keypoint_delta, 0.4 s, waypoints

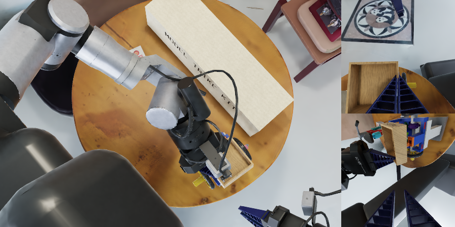R 169 1035 -61, -70 58 43, 31 78 -55, 21. L 113 1097 22, 43 68 -59, -81 0 -59, 4. Camera 1312, 0 99 16, 100 0 0

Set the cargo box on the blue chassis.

R500500500499497502503503497 L495501506506500504498500500
